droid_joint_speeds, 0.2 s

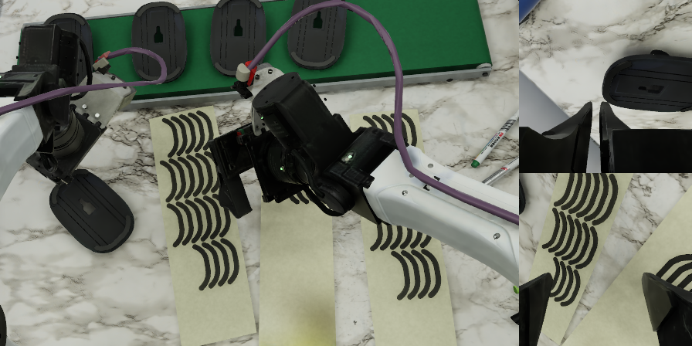R joints 48 112 79 -13 -9 21, 308 94 88, 34 63 -70, 58 -73 -37, 87. L joints 1 98 71 -51 -12 33, 324 370 84, 21 23 -95, -50 -81 -30, 9. Camera 4 0 852, 38 10 -92, 4 -99 -9

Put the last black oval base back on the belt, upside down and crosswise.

[0.23, 0.13, 0.16, 0.05, 0.23, -0.03, 0.00, 0.06, 0.06, 0.24, -0.23, 0.11, 0.10, 0.89]
